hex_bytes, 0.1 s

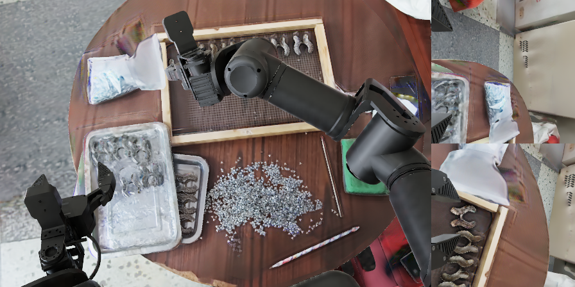R -72 949 490, -24 83 51, 90 -1 44, 49. L -294 892 223, -20 58 79, 97 2 23, 108. Camera 1031, 0 96 30, 100 0 0

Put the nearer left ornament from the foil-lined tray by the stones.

7FC80A7D780480A7FD591800800800800800800000
